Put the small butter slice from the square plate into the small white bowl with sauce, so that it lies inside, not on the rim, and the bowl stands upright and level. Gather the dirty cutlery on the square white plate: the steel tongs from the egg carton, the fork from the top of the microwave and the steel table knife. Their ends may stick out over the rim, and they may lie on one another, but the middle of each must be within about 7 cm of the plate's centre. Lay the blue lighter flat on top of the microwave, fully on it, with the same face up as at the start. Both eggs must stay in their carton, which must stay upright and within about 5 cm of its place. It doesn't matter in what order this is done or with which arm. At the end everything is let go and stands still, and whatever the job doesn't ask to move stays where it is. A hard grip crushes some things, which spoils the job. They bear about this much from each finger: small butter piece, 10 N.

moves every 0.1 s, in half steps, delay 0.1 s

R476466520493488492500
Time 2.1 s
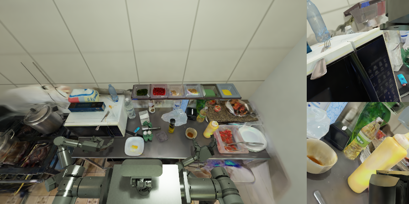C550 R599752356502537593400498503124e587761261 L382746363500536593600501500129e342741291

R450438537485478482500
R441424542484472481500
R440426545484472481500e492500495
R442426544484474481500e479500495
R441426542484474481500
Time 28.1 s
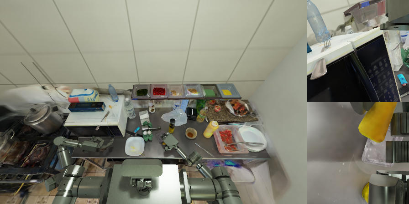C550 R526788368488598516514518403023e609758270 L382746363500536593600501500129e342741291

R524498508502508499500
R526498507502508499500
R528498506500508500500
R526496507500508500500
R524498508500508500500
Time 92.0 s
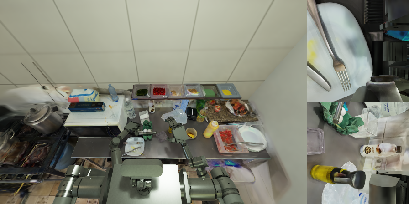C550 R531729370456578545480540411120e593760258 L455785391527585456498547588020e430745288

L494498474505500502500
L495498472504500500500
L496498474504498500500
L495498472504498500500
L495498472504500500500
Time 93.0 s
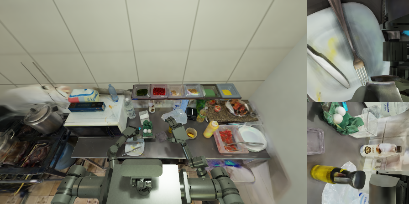C550 R531729370456578545480540411120e593760258 L452783379525590463496539592020e427750272

L484500476504498500500
L487500477505500502500
L482500481505500502500
L478502483504498500500
L478502483504498500500
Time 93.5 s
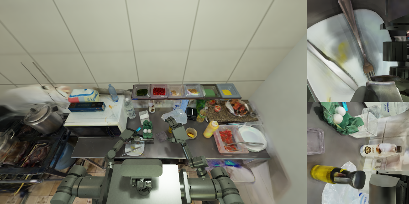C550 R531729370456578545480540411120e593760258 L447783373525592468495534594020e422752264

L478502483506498500500
L478500483507498502500
L476500483
L483502489503500501500
L484502487504500500500e470506477
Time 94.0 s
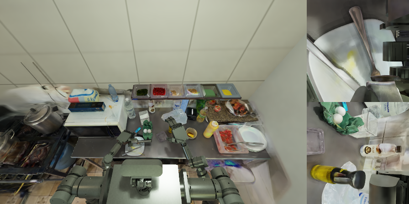C550 R531729370456578545480540411120e593760258 L441783369524593473493529595020e415754257

L479500485506498500500
L476500483507498502500
L478502483
L478502483504500500500
L478500483507498502500
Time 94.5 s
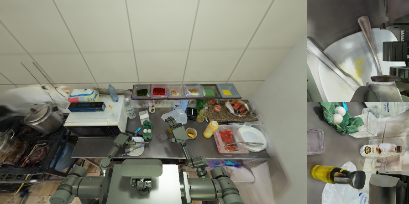C550 R531729370456578545480540411120e593760258 L436783365524595478492524597020e406755250

L484500487
L484508491504500500500
L479512491
L479514489504498500500
L477514492507498502500
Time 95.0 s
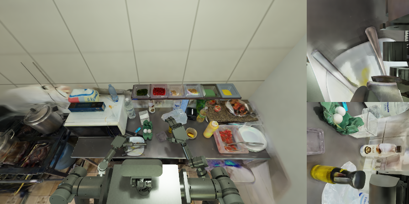C550 R531729370456578545480540411120e593760258 L430785362523596484490519598020e395754245

L479514491
L481518496504498500500
L485522501e403494520
L492524501501500497500
L484524504504500500500
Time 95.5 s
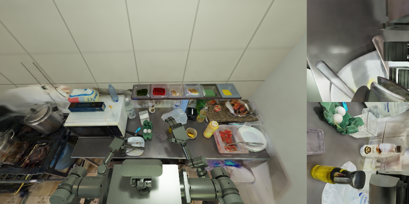C550 R531729370456578545480540411120e593760258 L425790361522597488489515598019e379753244

L488524502506500498500e624502467
L494518500503496492500e585498482
L496518500
L491522504504500499500
L488524502
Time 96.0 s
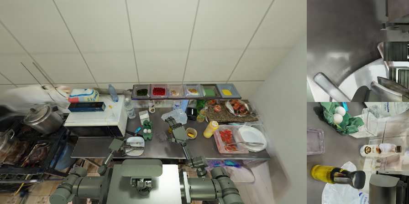C550 R531729370456578545480540411120e593760258 L422796362521597491489511599019e393754242

L490522502504498499500
L493516503
L500516500
L500524500
L500516500
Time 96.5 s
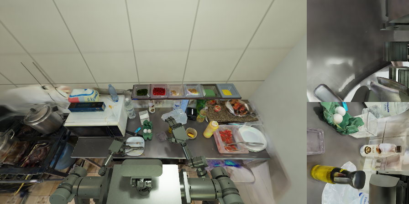C550 R531729370456578545480540411120e593760258 L420802362522597493488510599019e399754243

L501512502
L501518502
L502510499500500500510
L500500500500500500510
L500498500500500500533
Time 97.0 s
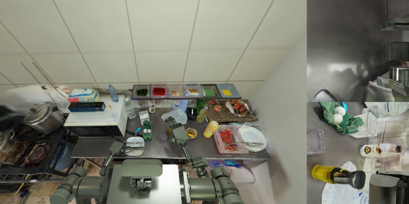C550 R531729370456578545480540411120e593760258 L420806362521597493488510599026e401754245

L500498500500500500530
L500496500500500500534
L498496501500500500525
L497496499500500500510
L497498499
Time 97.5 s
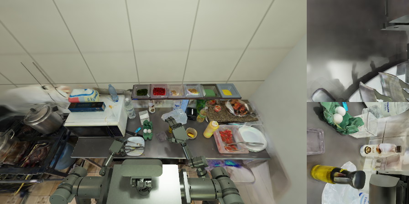C550 R531729370456578545480540411120e593760258 L420804362522597494488509599077e401754244

L496492500
L494484500
L492456501
L491432499
L499422498
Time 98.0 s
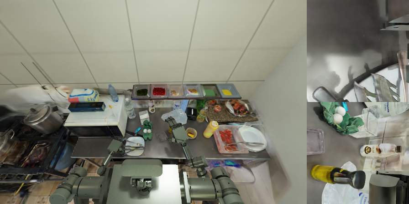C550 R531729370456578545480540411120e593760258 L419797363523597494488509599077e396754243

L508420499
L504454500e452498504
L498492501503502507500e506500498
hold
hold
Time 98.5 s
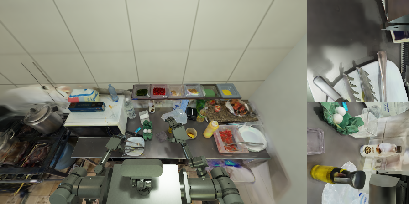C550 R531729370456578545480540411120e593760258 L419784363522597494487509599078e383753242

hold
L522478500500496504487
L526470501499494509487
L533456502501490519500e646486484
L552440501501484519489e695462483
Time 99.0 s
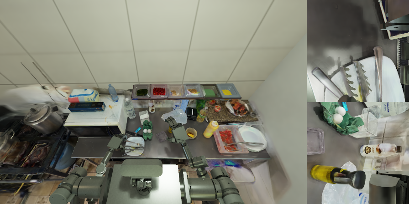C550 R531729370456578545480540411120e593760258 L424780362517598494484509598063e390752241

L560432500501482519488
L534462500499490509500
L507488502
hold
hold
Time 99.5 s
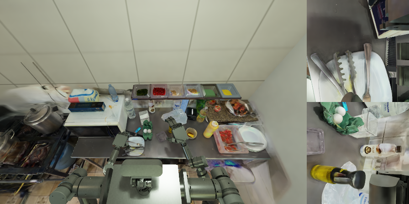C550 R531729370456578545480540411121e593760258 L433769363509600496475506597051e420744239

hold
L501504502e503500503
L504512511499498498500e502504510
L509522522497496497500e500512522
L511530534497496499500e500516532
L513540544497496499500e499518541
